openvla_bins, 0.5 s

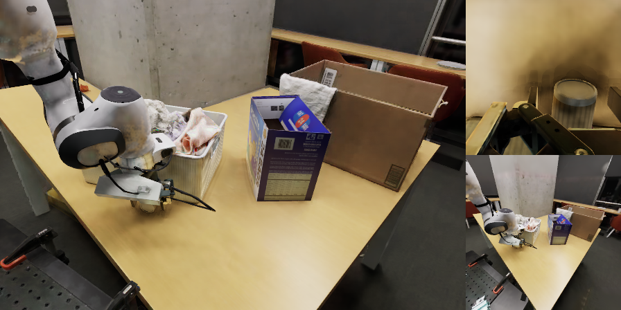R -224 135 770, -5 74 68, -99 -11 5, 76. Camera 543, 6 -85 -52

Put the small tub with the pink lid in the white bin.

128 128 128 127 128 128 104
